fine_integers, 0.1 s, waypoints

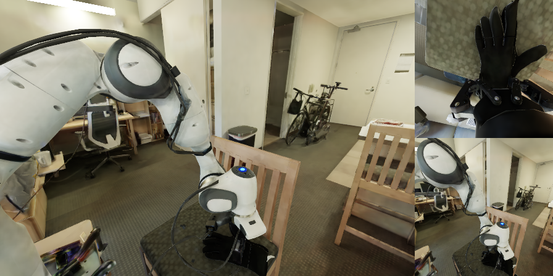R 524 -147 49, 1 0 -100, 91 42 1, 67. Camera 162 -405 658, 61 71 -34, 75 -66 -3
52445,-14737,4876,16836,26453,138,6695

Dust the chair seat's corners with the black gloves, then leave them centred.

56267,-11080,5115,17087,26338,-134,2869
